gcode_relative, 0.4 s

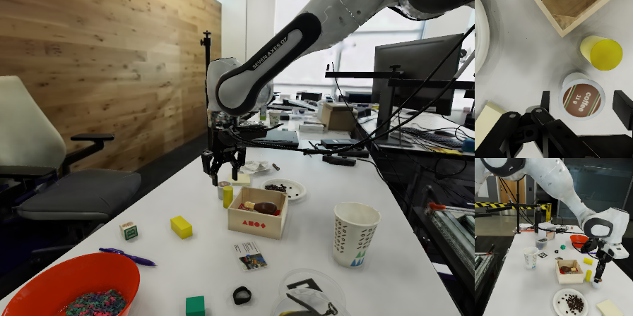R 682 -90 60, -2 0 -100, 62 79 -1, 67. Camera 447 580 384, 27 -90 -33, -96 -28 1

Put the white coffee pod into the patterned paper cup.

G91 G1 X0.2 Y-0.4 Z-1.1 A0.0 B0.0 C0.0 S67.5
